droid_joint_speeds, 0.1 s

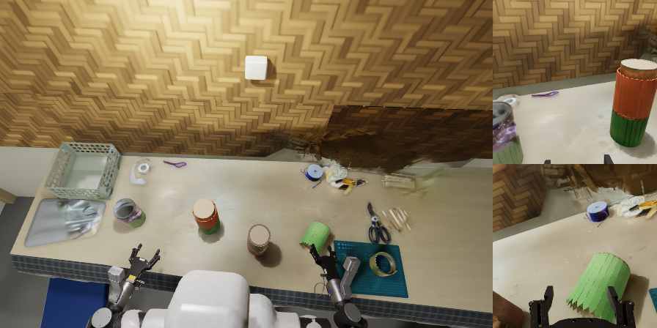R joints -59 9 38 -127 46 17 27, 280 -361 155, 92 15 -37, 0 -93 -36, 70. L joints 77 25 -29 -125 -35 -18 -20, 250 330 164, 92 -25 -29, -26 -97 0, 70. Camera 52 -47 1259, 48 0 -88, 3 -100 2

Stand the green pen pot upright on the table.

[-0.24, -0.05, -0.27, -0.07, 0.47, -0.13, -0.48, 0.00, 0.00, 0.00, 0.00, 0.00, 0.00, 0.00, 0.00, 0.00]
